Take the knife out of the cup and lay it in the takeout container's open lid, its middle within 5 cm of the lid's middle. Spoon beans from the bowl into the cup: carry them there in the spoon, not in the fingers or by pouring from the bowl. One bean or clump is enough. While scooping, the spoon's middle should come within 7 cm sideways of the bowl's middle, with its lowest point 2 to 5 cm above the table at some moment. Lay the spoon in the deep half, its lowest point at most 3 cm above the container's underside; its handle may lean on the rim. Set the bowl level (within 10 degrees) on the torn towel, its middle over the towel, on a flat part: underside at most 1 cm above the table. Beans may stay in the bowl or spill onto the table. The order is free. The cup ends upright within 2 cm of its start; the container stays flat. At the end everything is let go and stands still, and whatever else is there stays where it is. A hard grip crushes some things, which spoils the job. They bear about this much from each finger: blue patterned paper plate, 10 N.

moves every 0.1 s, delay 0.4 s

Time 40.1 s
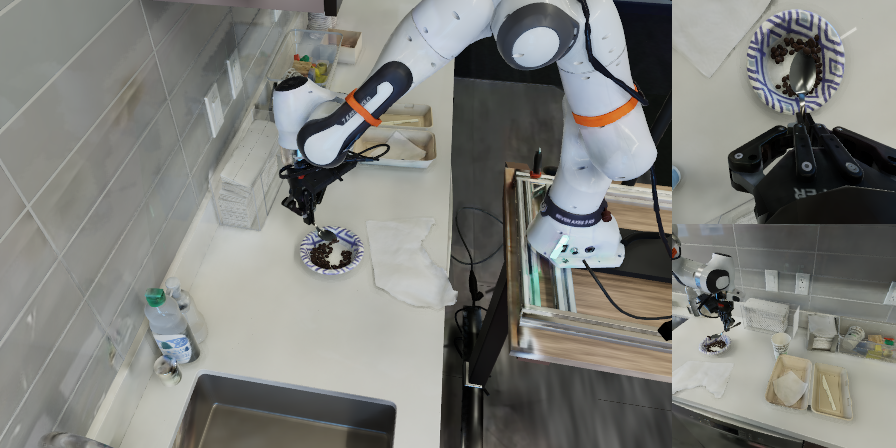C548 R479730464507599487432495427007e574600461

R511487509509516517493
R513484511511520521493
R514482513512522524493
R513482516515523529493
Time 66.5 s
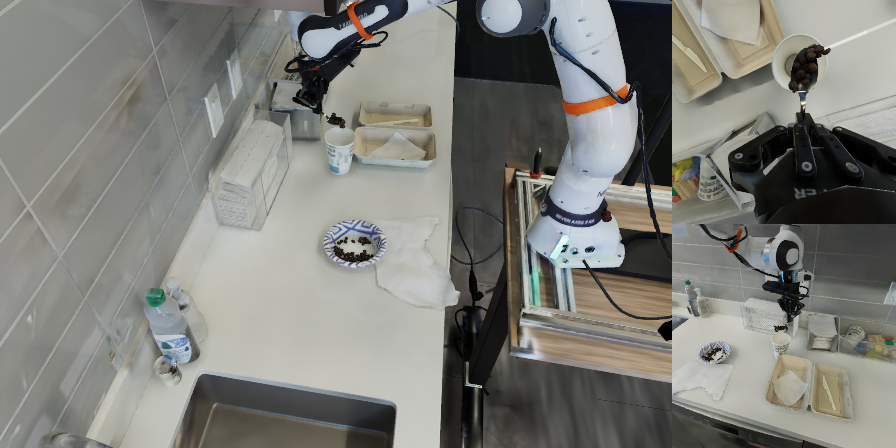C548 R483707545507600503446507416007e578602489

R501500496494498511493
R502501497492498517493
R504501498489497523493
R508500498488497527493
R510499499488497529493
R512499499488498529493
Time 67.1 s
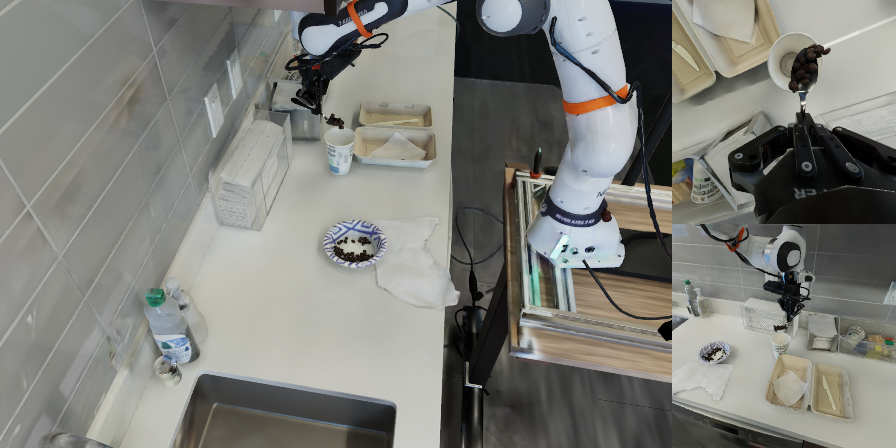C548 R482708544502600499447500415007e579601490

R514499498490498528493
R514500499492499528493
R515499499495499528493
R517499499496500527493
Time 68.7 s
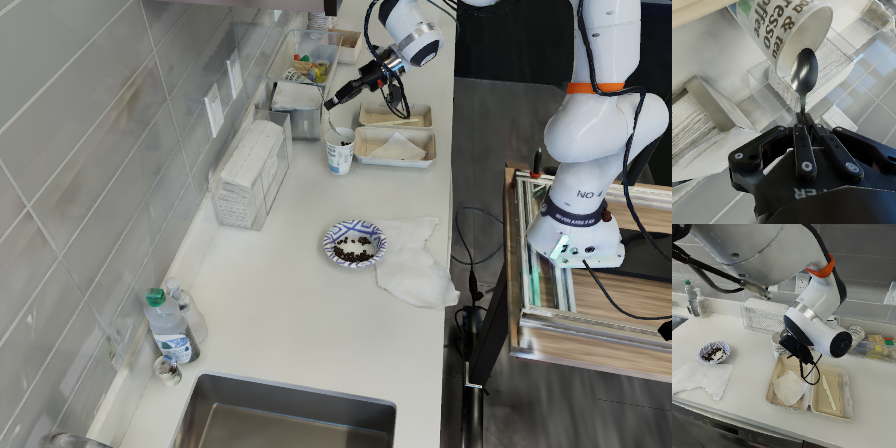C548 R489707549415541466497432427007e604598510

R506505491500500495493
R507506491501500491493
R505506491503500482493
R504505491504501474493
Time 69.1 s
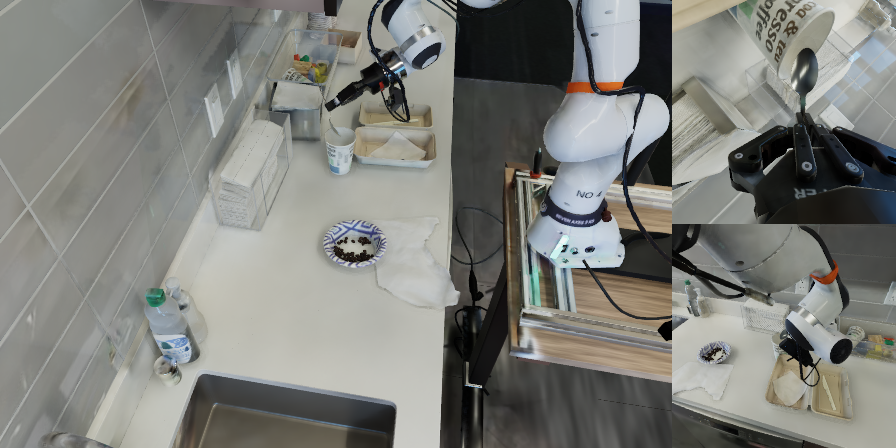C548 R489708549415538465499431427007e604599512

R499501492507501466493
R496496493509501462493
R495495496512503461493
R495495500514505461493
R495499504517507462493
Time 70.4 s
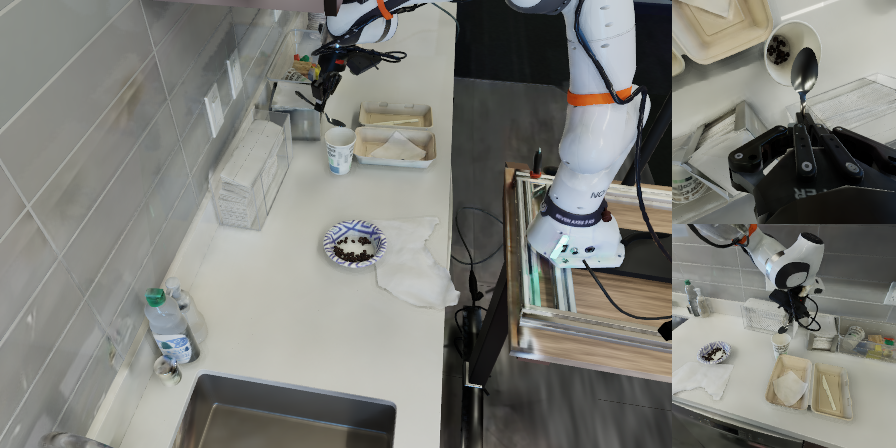C548 R484706546476596488453478415007e589595493

R500502507505502495493
R502501507504502497493
R502500506504502497493
R502500504504502498493
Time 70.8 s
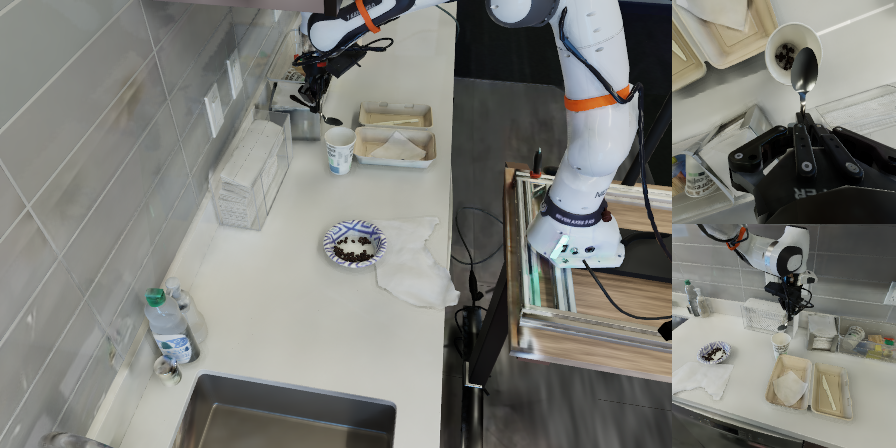C548 R481707545494600498448495415007e582599490

R502500503504502498493
R501500502503501498493
hold
hold
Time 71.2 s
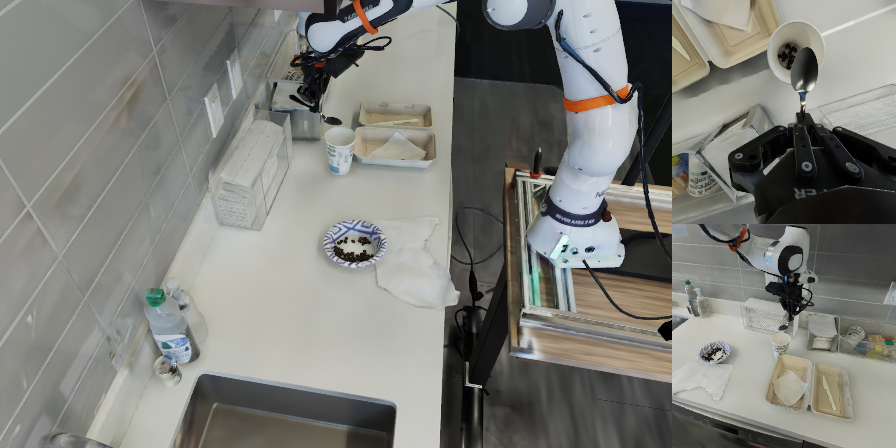C548 R481707546495600499448496415007e581600491

hold
hold
hold
hold
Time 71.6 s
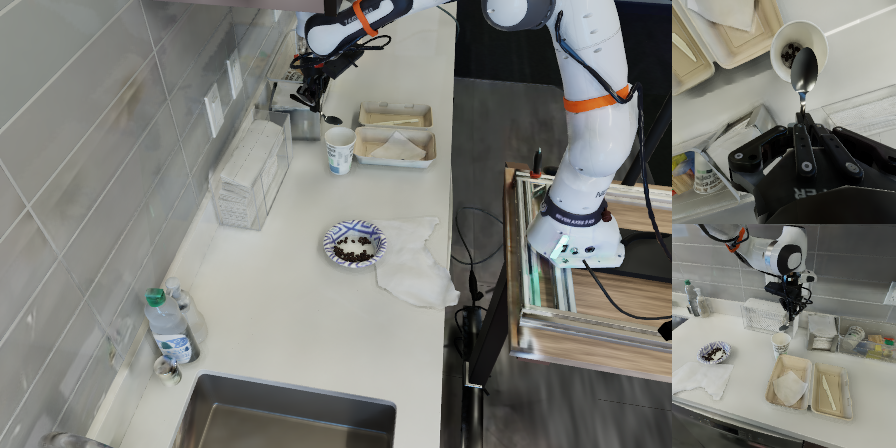C548 R481707546497600502447500415007e581600490

hold
hold
R504500499
R509500500500499500493
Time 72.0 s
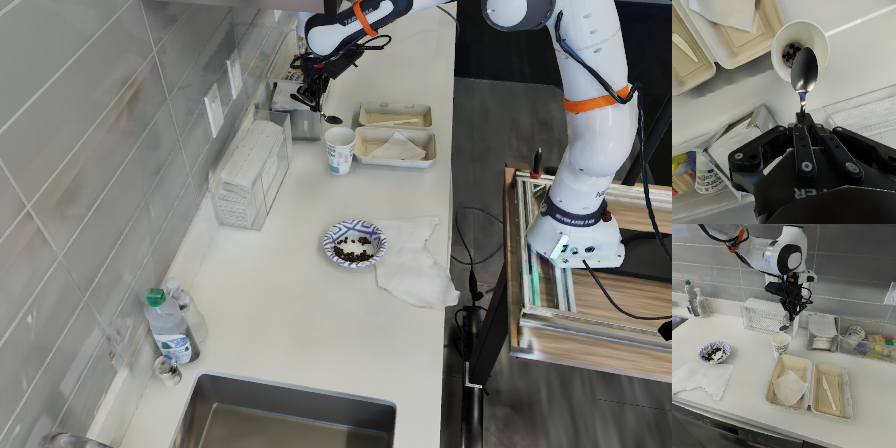C548 R481707547498600502446501416007e581600490

R521500500499497499493
R534500501499495498493
R553499500498491497493
R569497500498489497493
R583494499498487497493
R591493498498486497493
R595494496498485498493
R595497495498484498493
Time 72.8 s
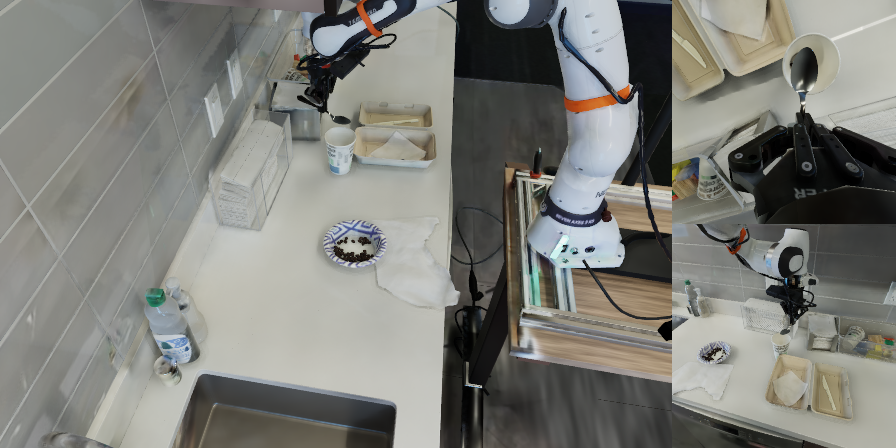C548 R486709548500600502449501414007e582599490

R585509494498485499493
R575521494499487499493
R554537494500490499493
R538549494500492499493
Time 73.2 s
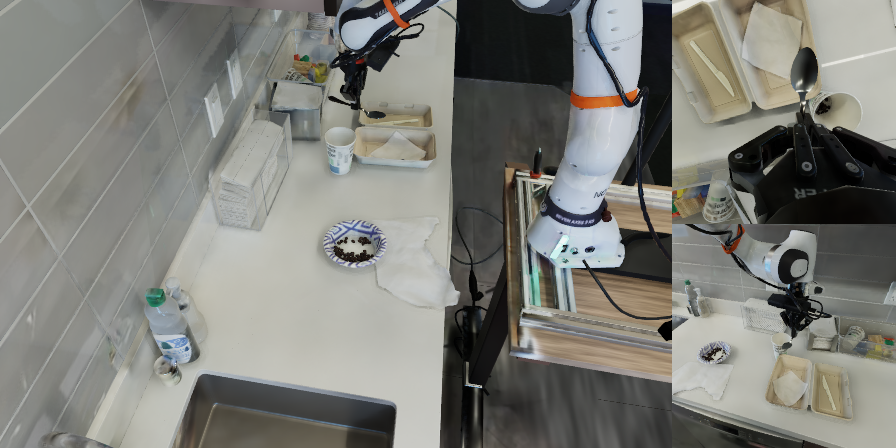C548 R509708551506600499459502409007e592591488

R521557494500494500493
R510562497500495500493
R504561500500496500493
R500558502500497500493
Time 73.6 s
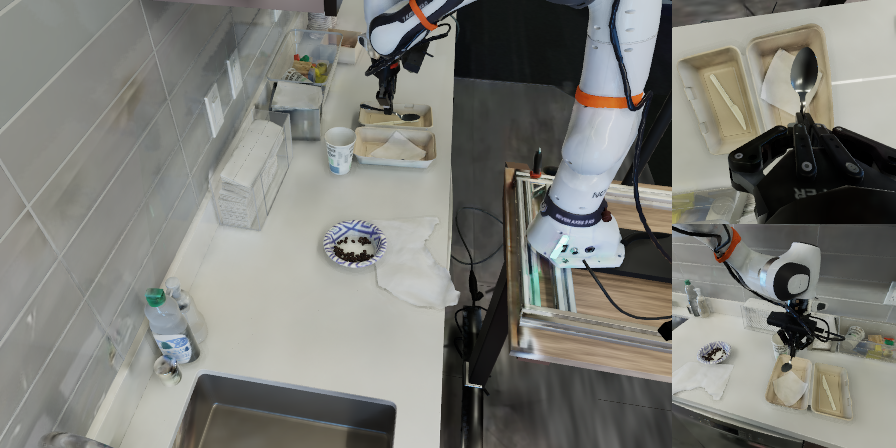C548 R533714551513599496470500405007e600587486

R498546502
R496535503
R495525504
R495519504501499502493
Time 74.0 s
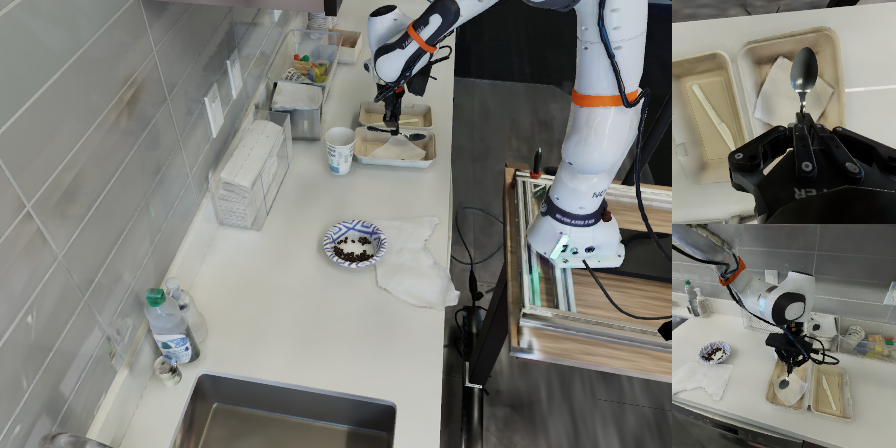C548 R538731549516599496473500404007e595591490

R495515503501499503493
R495514503502499503493
R495510503502499503493
R496507502502499503493
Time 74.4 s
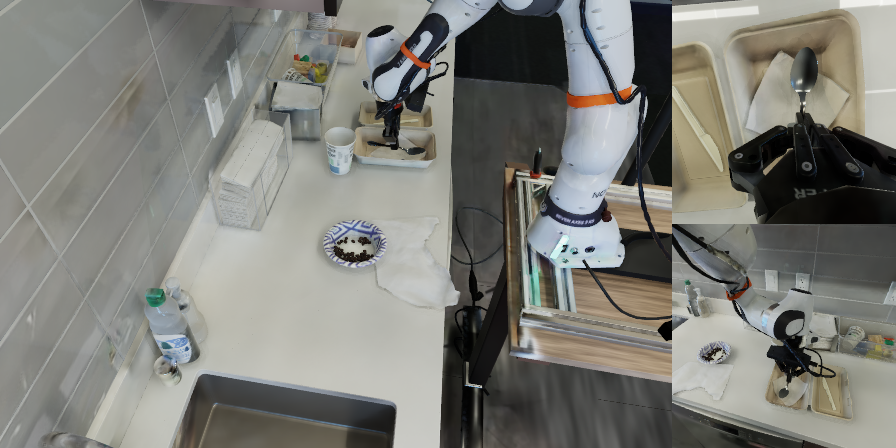C548 R539742549518598495473500404007e590596495

R496503502501499503521
R496502502501499503521
R496501501501499503521
R497502501501499503511
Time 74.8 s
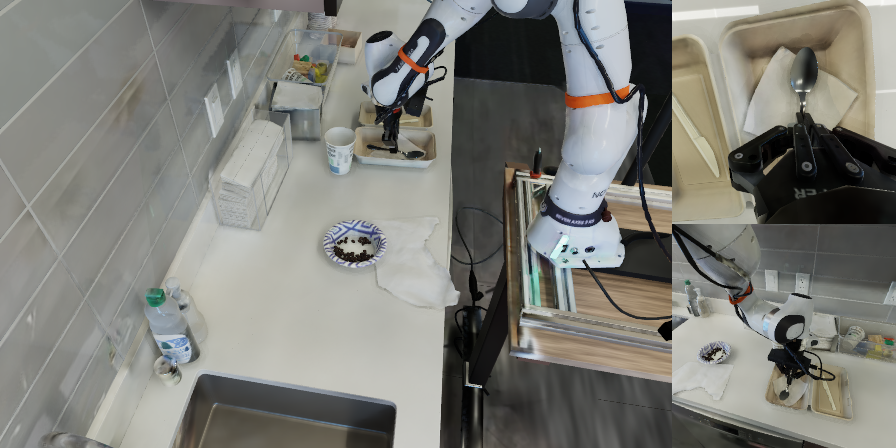C548 R538746550518598495473500404007e588598496

R498502500
R500502499
R501502498
R502501497
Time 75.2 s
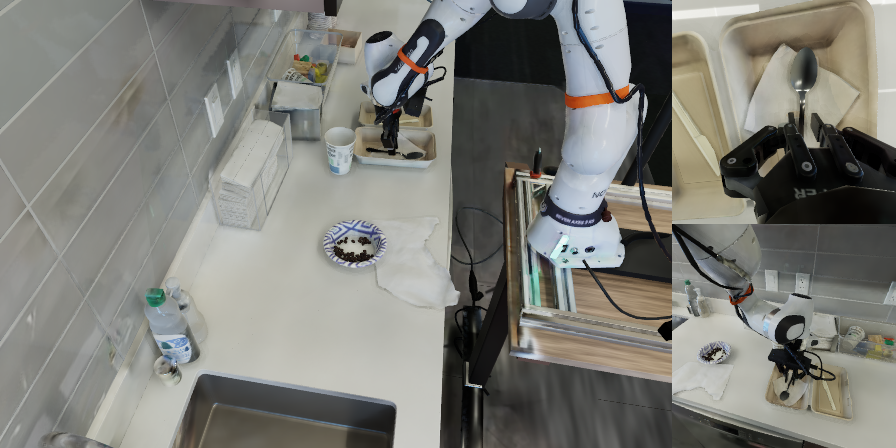C548 R538746550517598496474500404027e588598496

R502500498
R502499499
R501498500
R500498500
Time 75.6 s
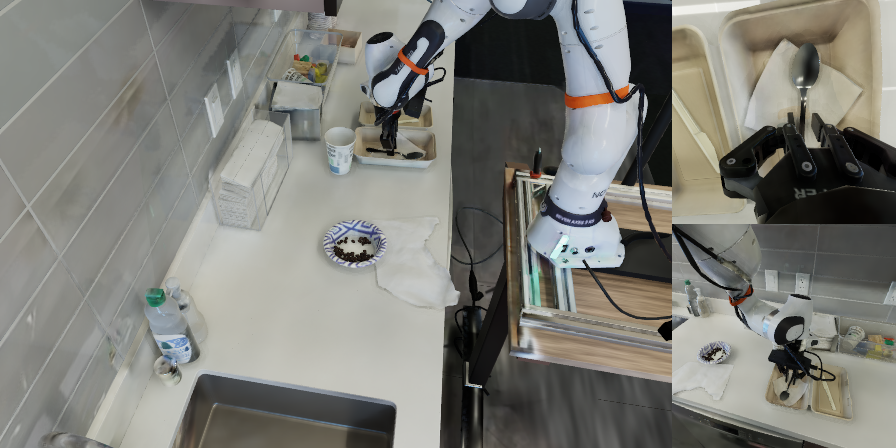C548 R537746550516599497474501403028e588598497

R500498499
R500498499
R500498499
R500498499
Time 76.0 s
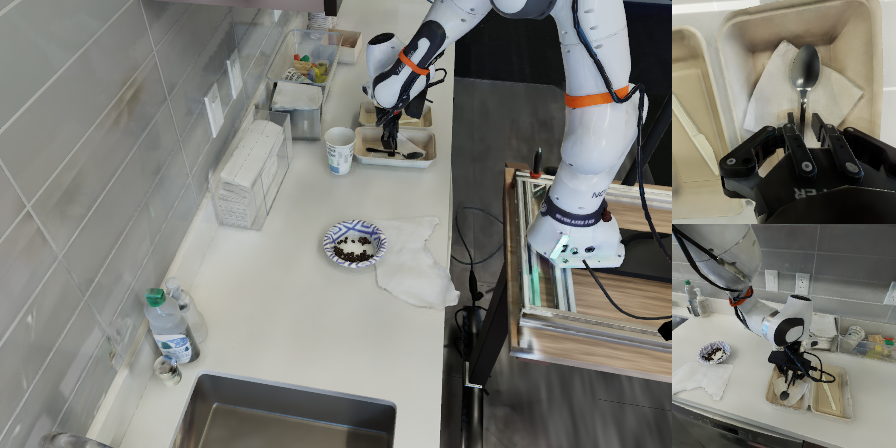C548 R538747550515599496475500403028e588598497

R500498499
R500498499
hold
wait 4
R500494499
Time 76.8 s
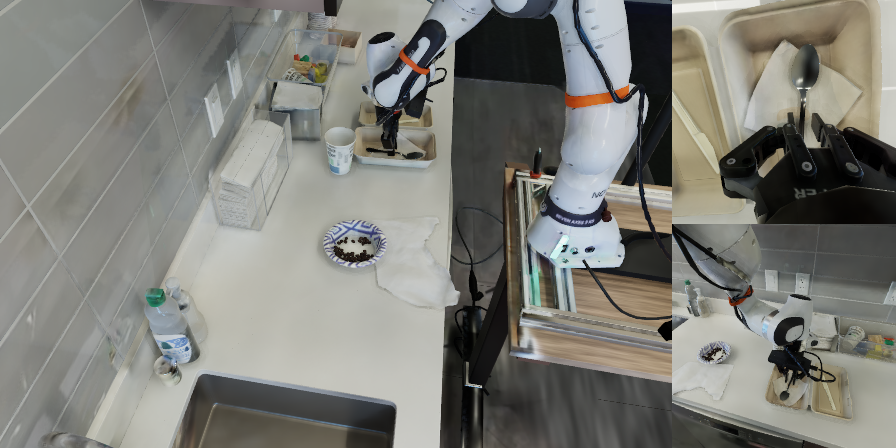C548 R537746550515599496475500403028e589597497

R500488500
R500470498
R501455496
R501435487496501500500
R500422478494502502500
R497421460488504505500
R496426446483505508500
R494450429476507512500
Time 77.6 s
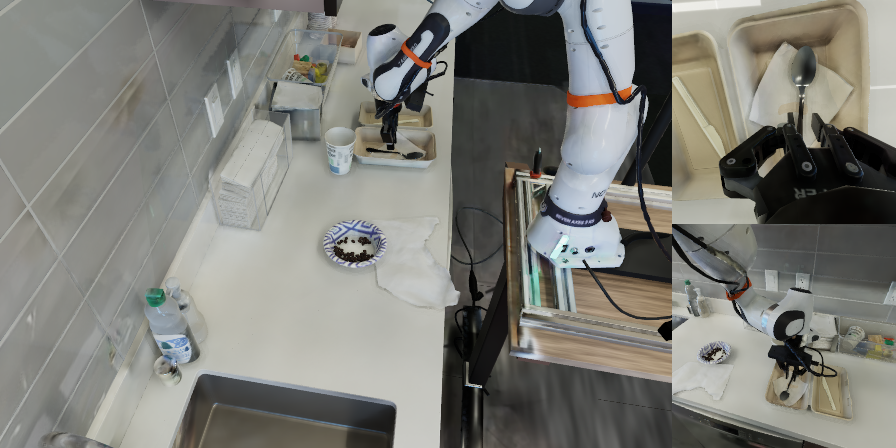C548 R536739551514599497474501403028e592594494

R492472419472508515500
R491491413468509517500
R490500411467509517500
R489509416469509517500
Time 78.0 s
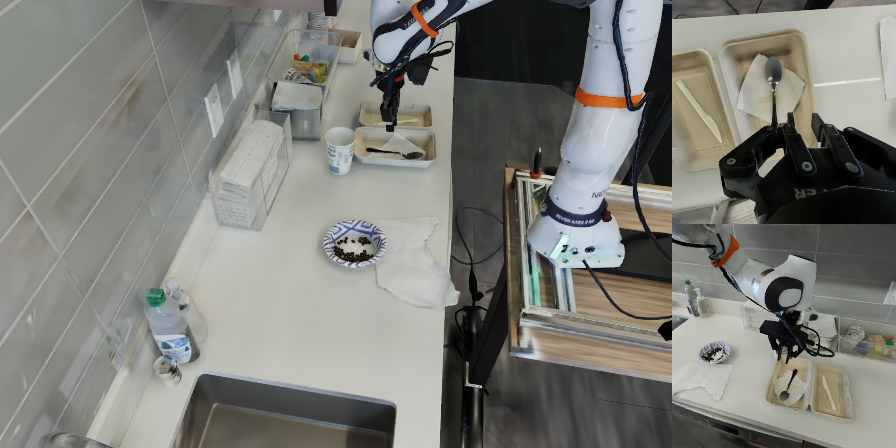C548 R533717540507599485470488405028e602585485

R486513421471508516500
R485522432475507514500
R483529442479506511500
R481540454482504509500
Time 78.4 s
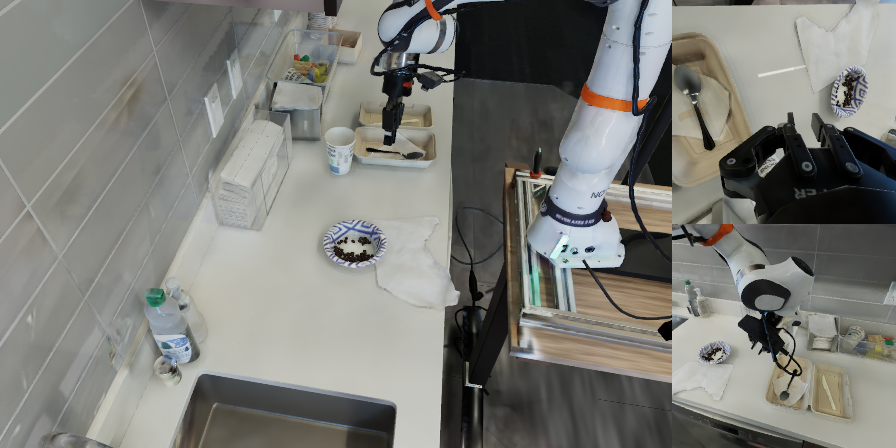C548 R530713513487588455467453418028e608582480

R479548461485503508500
R478552469487503507500
R477554473489503506500
R478545482492503504500
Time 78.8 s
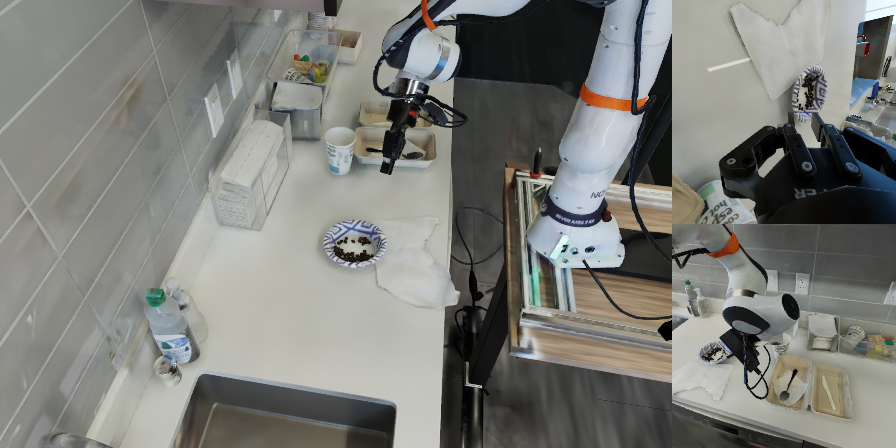C548 R526719492471572437469431435028e605583481

R479536489494502503500
R481523497497501502500
R484513502
R486507504
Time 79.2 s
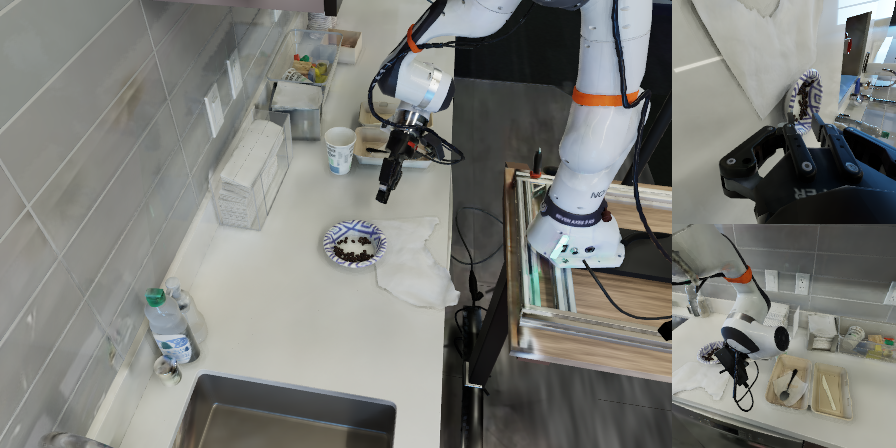C548 R524730481465562430472422445028e597589487

R488504504
R489504503
R490505503
R492505502
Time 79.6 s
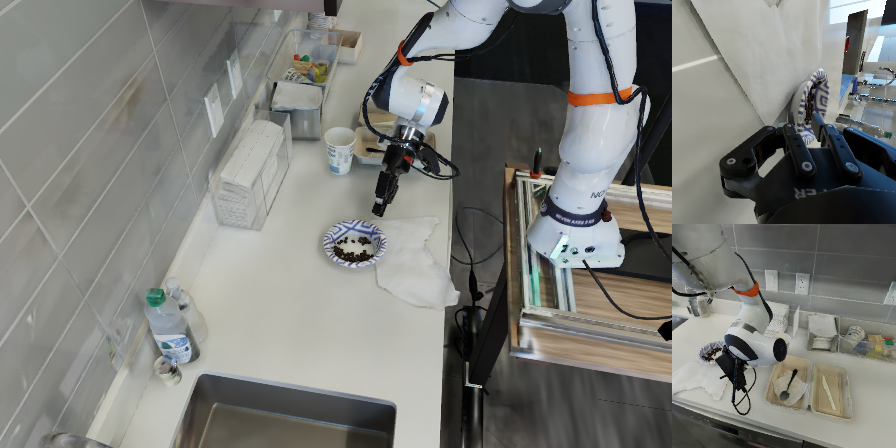C548 R522738477464558427473419449028e590594493

R494505501
R497504500
R499503500
hold
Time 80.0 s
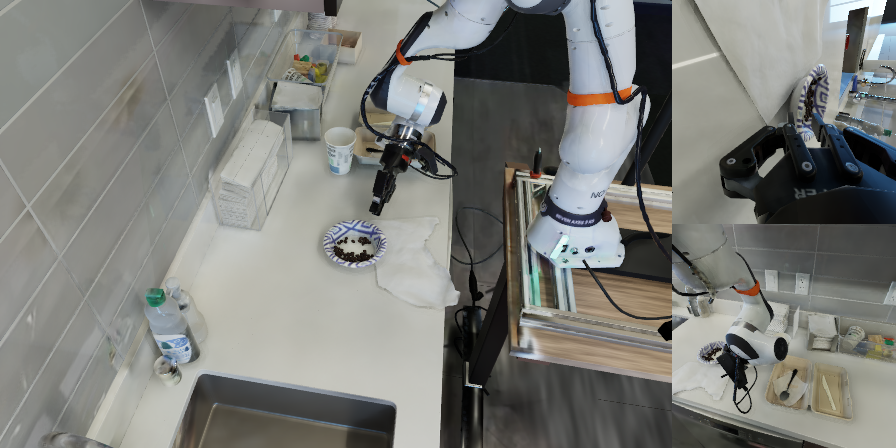C548 R520738478463558427473418449028e590595493

hold
hold
hold
hold
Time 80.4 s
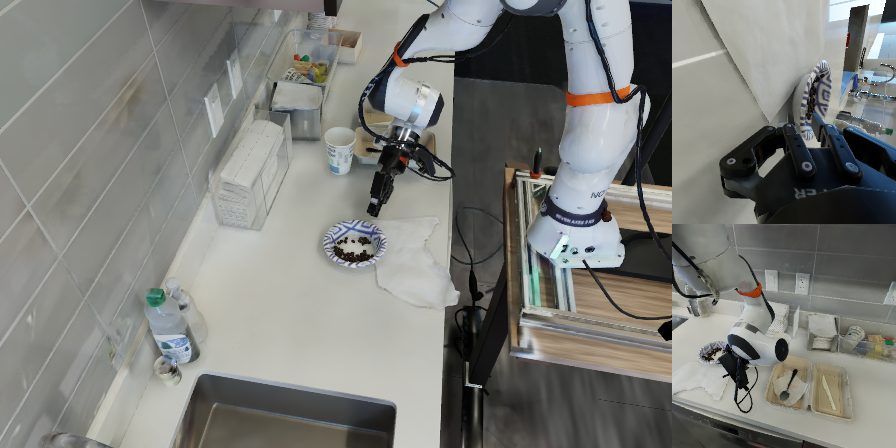C548 R518739478463557427473418449028e588596494

hold
hold
hold
R500498500
R501498500
R501498500
R501498501
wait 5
R502500499
R501500498
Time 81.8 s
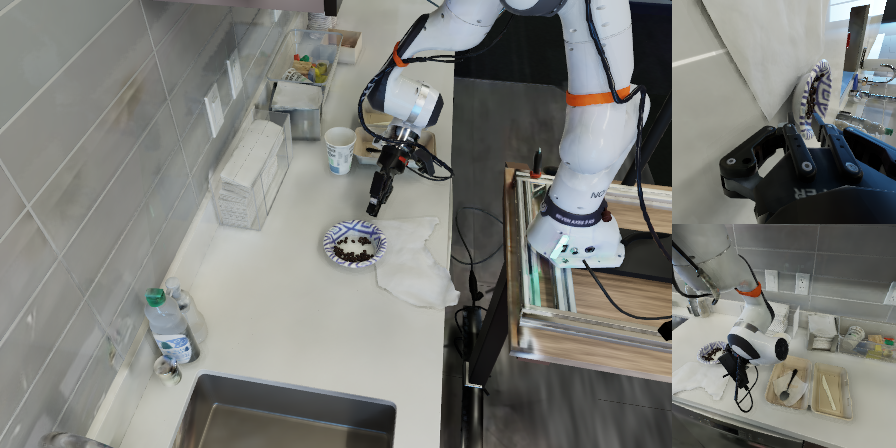C548 R518739478463558427474418449028e588596494

hold
hold
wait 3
R499501498
R498502496
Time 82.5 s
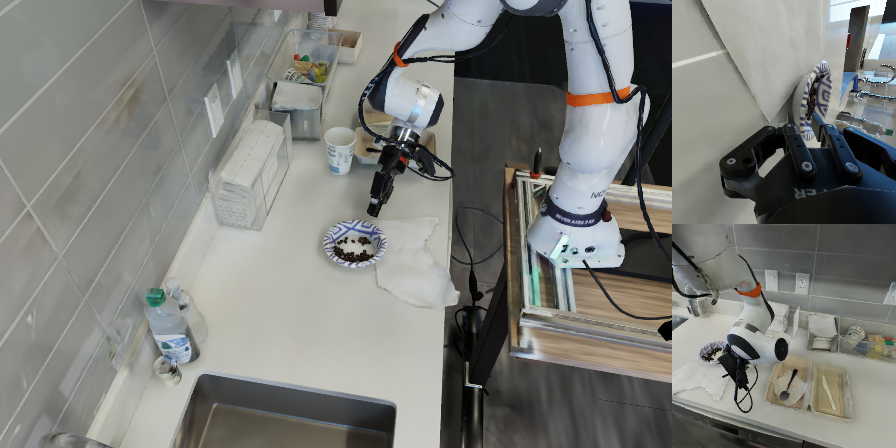C548 R519739478463558427474418449028e588596494

R496505491
R494508488
R492512485
R491514484
R491516484
R491518484
R491516488
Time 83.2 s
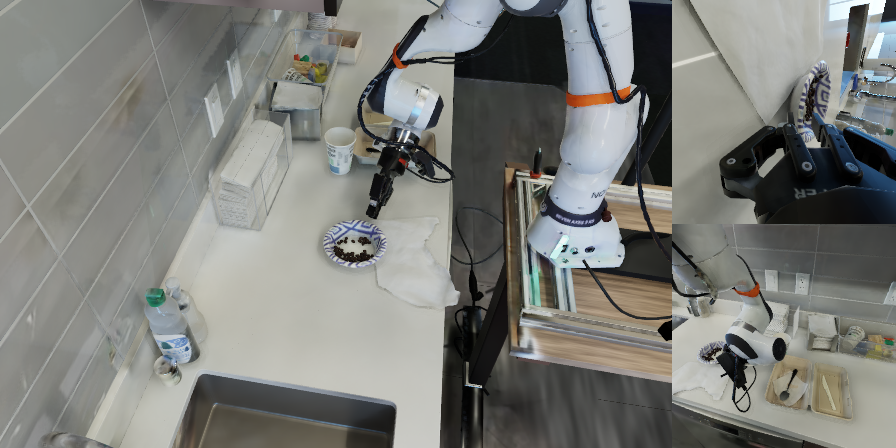C548 R518739477463558427473418449028e588596493

R491515490
R491513493
R490511494
R489510495
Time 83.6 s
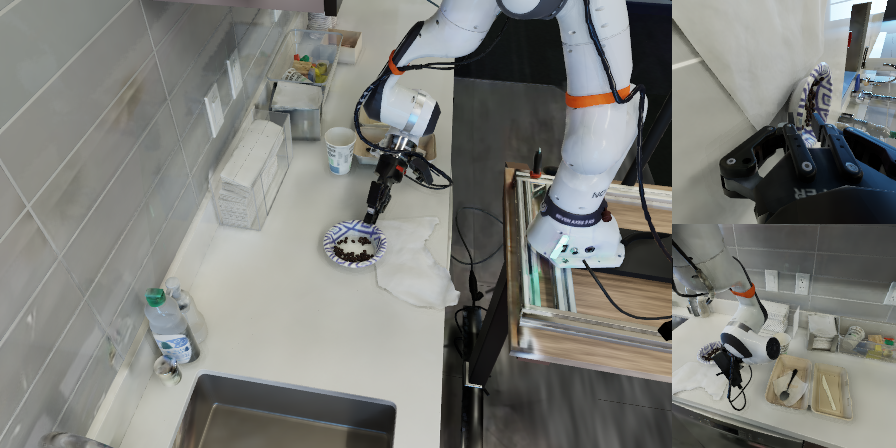C548 R516741472463558428472419449028e586597492

R489510494
R489510494
R490511494
R491511496499500502487
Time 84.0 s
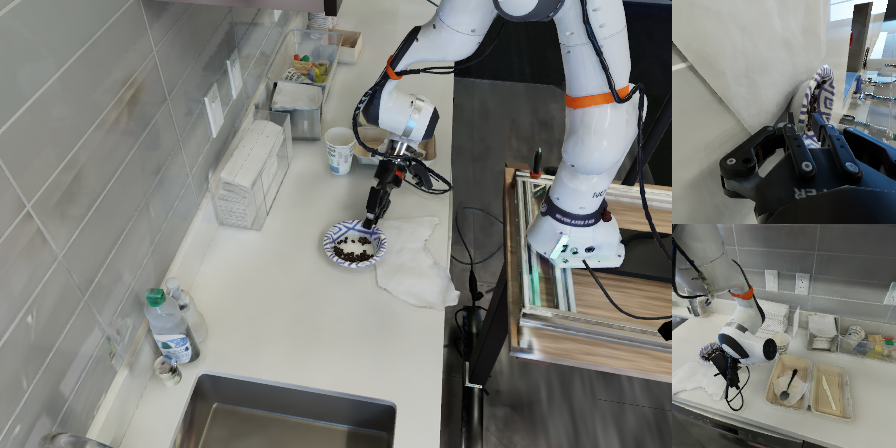C548 R516743469463558428472419449028e584598492

R491511498499500502487
R492512499500500502490
R492511499
R492511499
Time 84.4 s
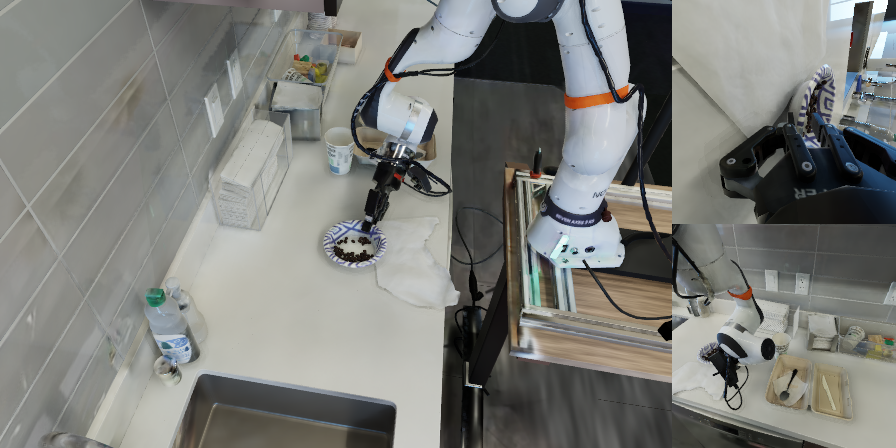C548 R515744468463558428472419449027e584599492

R491511498
R491510498
R492509499
R492509499
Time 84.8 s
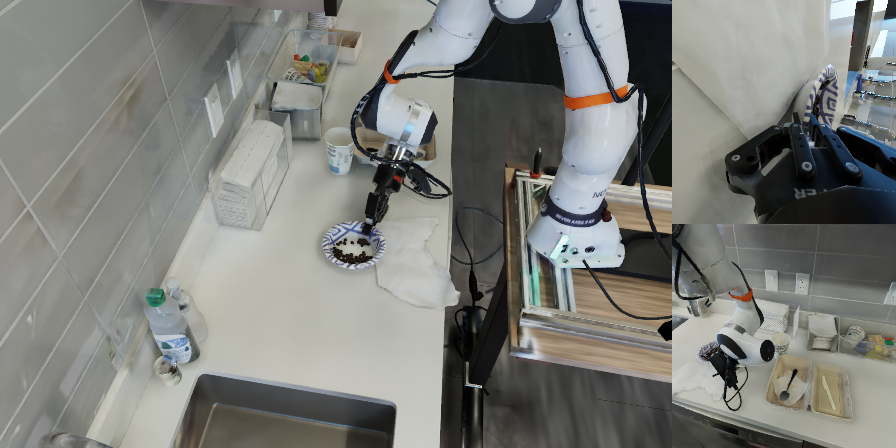C548 R515745467462558428471419449015e583599492

R492509499
R493508499
R496506500
R498503501
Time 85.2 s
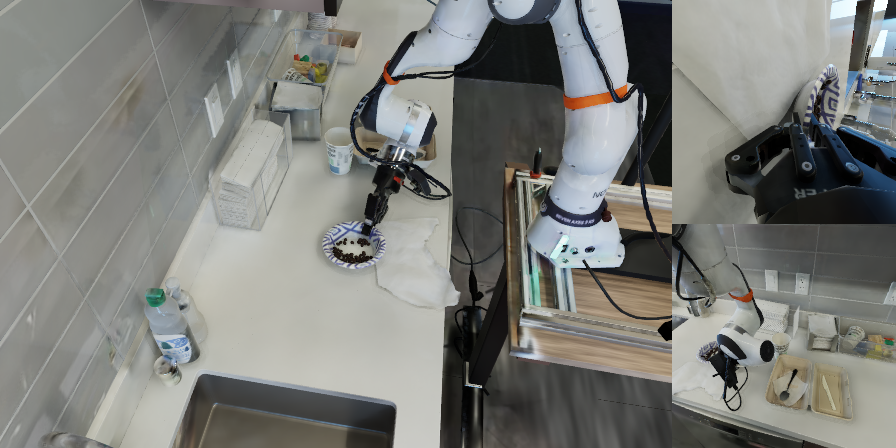C548 R514746467462558428472419449015e582600492

R500502502
R501502502
R502502502
R502502502
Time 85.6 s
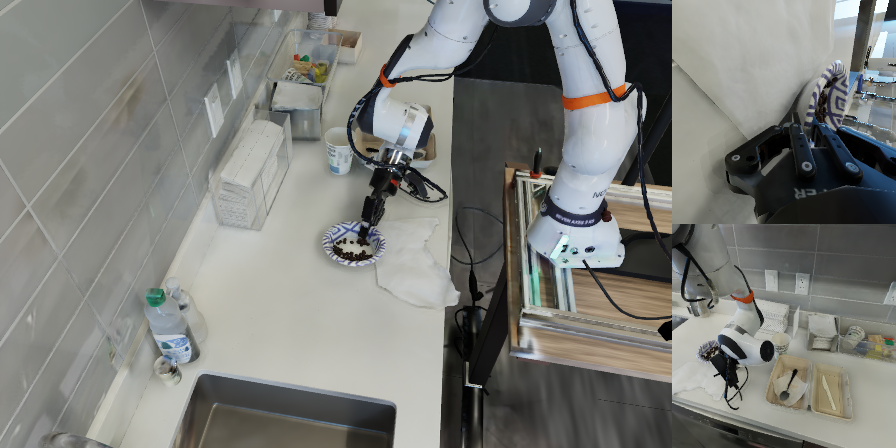C548 R513747466462558428473418449015e581602493

R501499500
R500496498
R499491497
R499487495
R499476496
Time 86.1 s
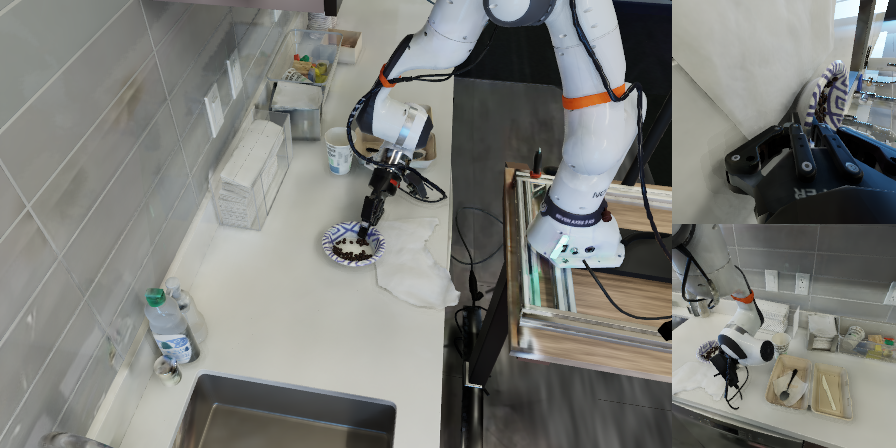C548 R512747466462558428473418449015e581602493

R499467497
R508457501
R518450504
R535458507501500497500
R549467510501499497500
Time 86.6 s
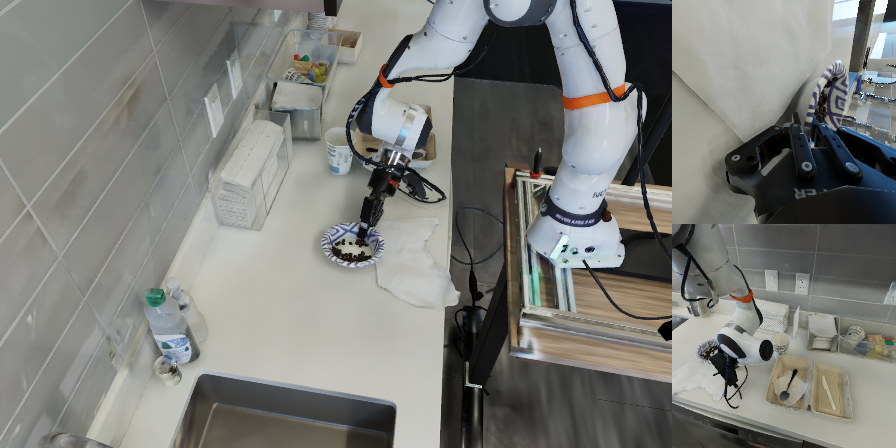C548 R512747465462557427474418449015e581602493

R552476509500499496500
R555483510500499496500
R553486508500499497500
R549487507
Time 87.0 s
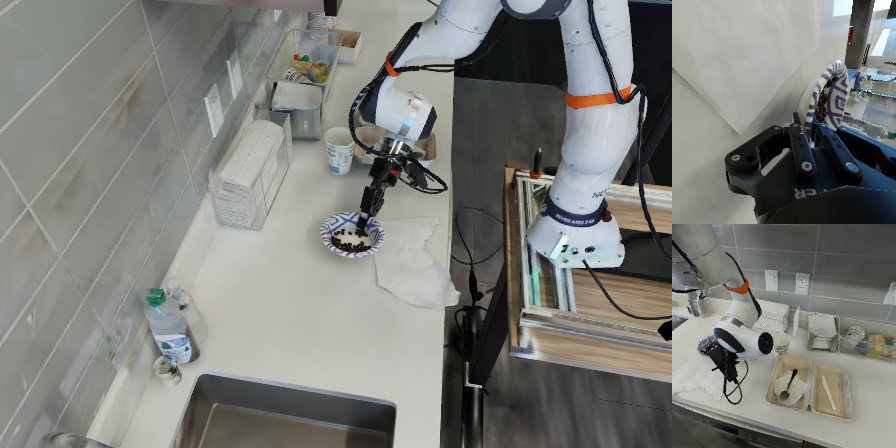C548 R513739468461559430474420447015e587596490

R539486503
R534485502499497499500
R529485501499497500500
R527485500
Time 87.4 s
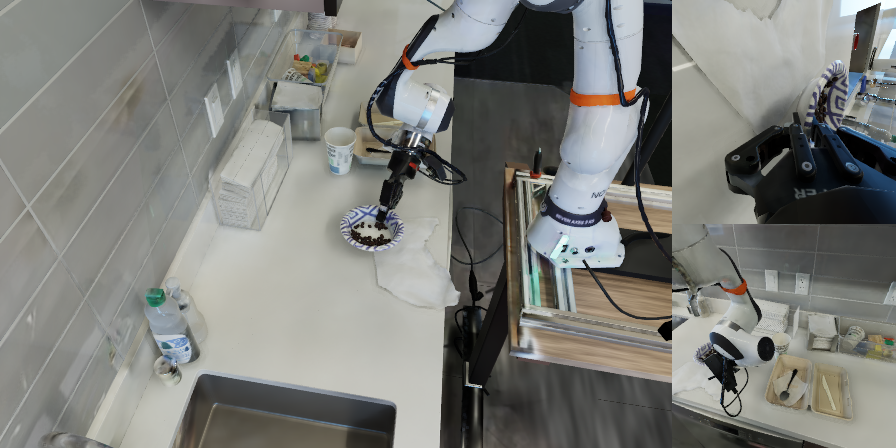C548 R525738473462563432470422445015e593591488

R525485499
R523485499498498500500
R521485499
R520485498
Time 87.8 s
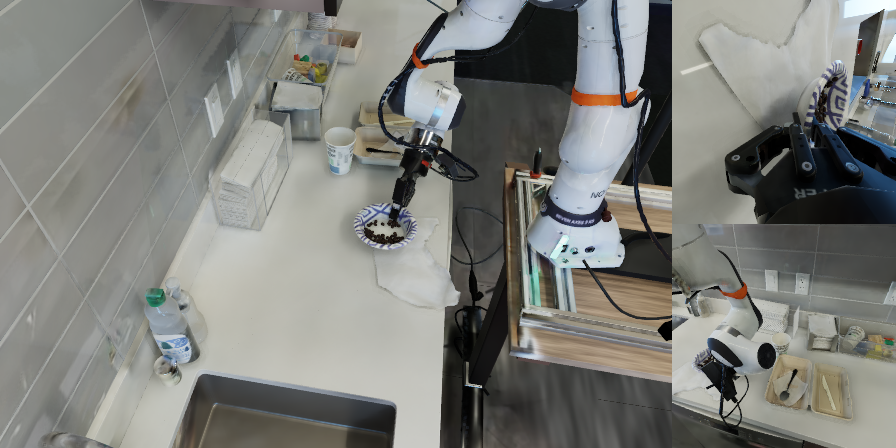C548 R533739475463564433470423443015e595590488

R519484498498498500500
R519484498
R517484497
R514484496
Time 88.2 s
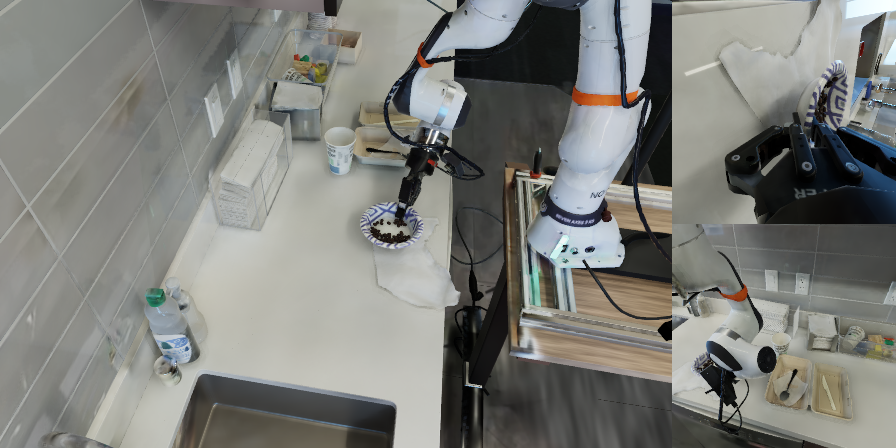C548 R536740476464565433469424443015e597589488

R512484496
R511484495498498501500
R511485495498498501500
R509486497
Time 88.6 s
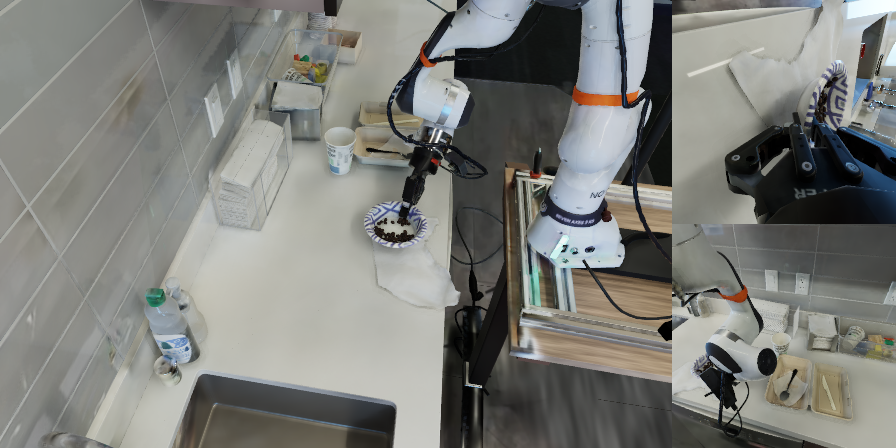C548 R539740477464566434469425442015e597588488

R506489498
R503494499
R500498499
hold
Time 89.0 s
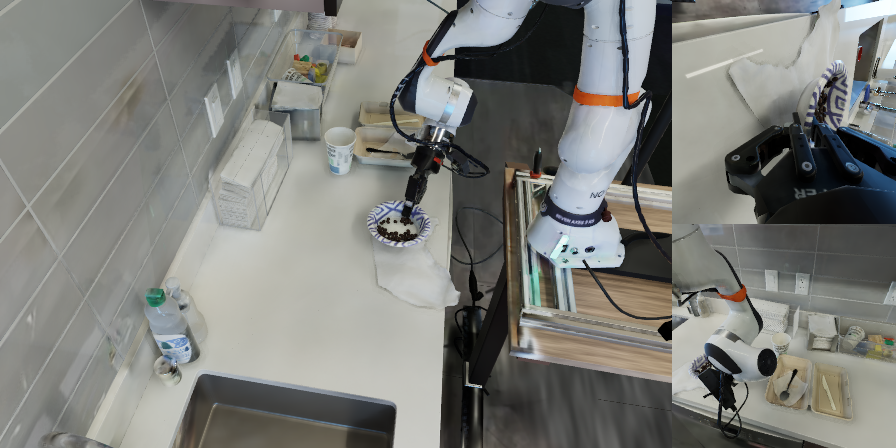C548 R540738476465565432470424443015e599588487

R499502500
R498503500
R498503500
R498503500
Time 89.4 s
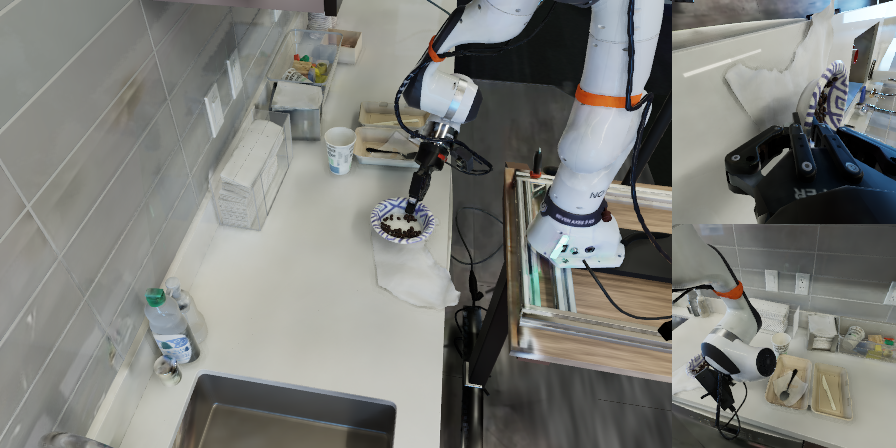C548 R542735476464564432471423443015e601586485

R498503500
R498503500
R498503500
R498502500
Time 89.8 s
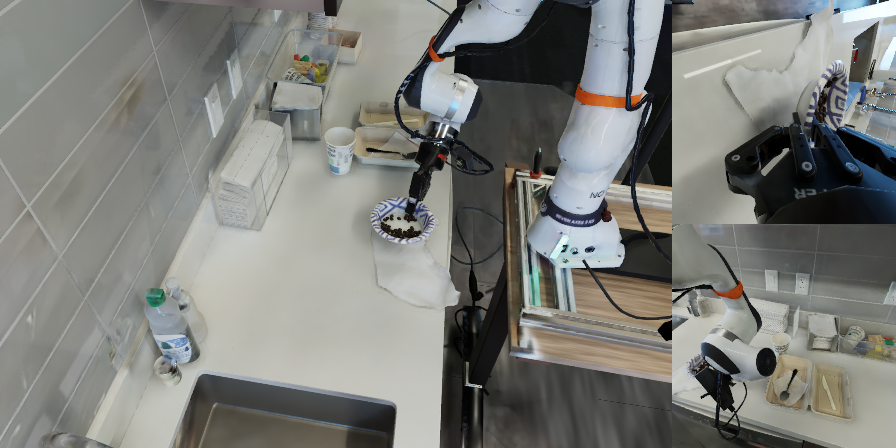C548 R542735476464564432471423443015e602586485

R498502500
R498501500
hold
hold
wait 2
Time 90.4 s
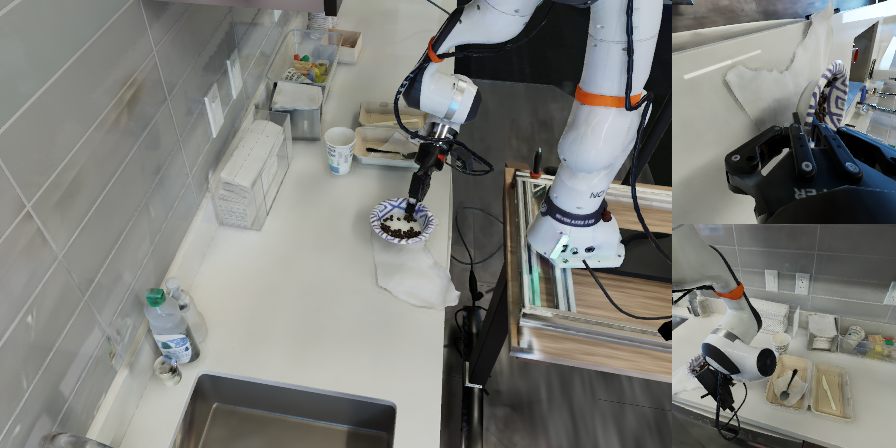C548 R542736476464564432470423443015e601586485

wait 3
R500504500
R499509499
R498515499
R497519499
R497521500
R496519501
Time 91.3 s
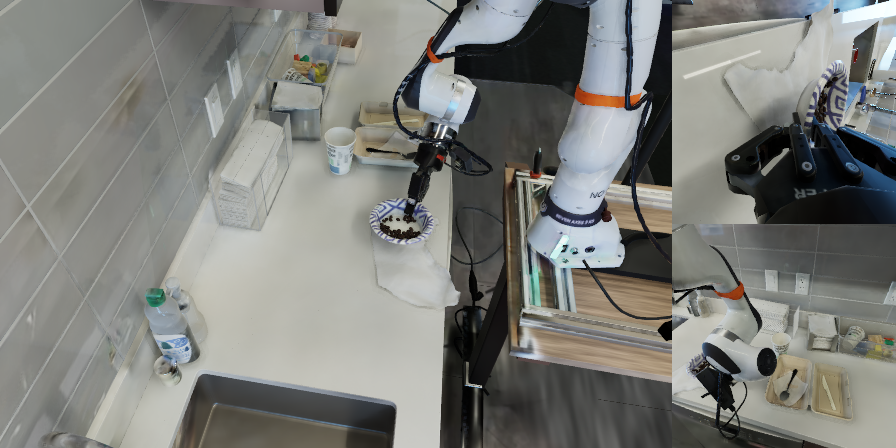C548 R541736476465564432470423443015e600587486

R496517502
R495516503502501502500
R495514503502502502500
R496514503502502502500
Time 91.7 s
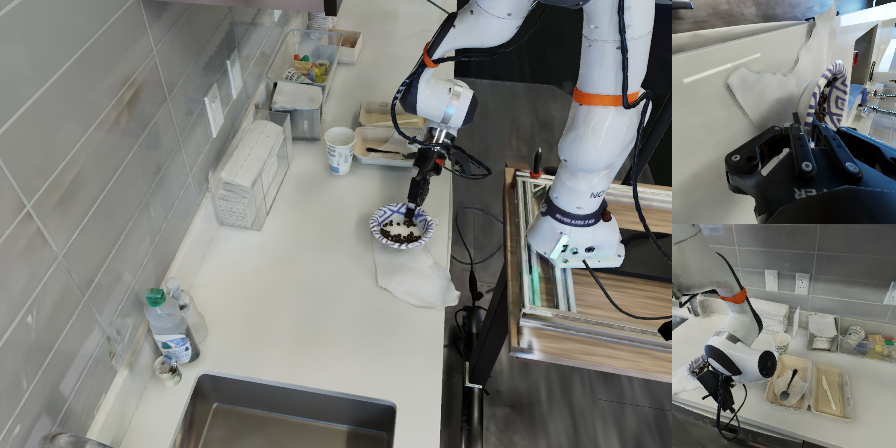C548 R542739475466563430470423444015e598588488

R496515503503502502500
R497512503503501502500
R497510503503501502500
R496507503503501502500
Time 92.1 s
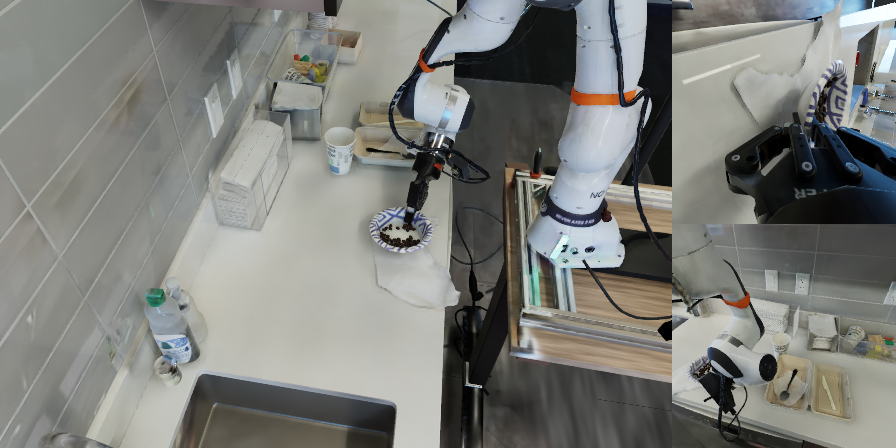C548 R542742474467563430470422444015e595590490

R496505503503502502500
R497505503503502502500
R497504503503502502500
R499504502
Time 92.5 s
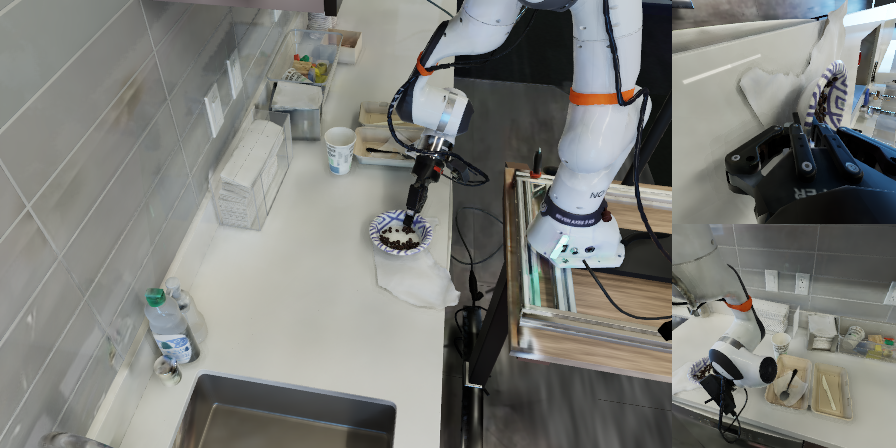C548 R541744474467563430470422444015e594592492

R500503501
hold
hold
hold
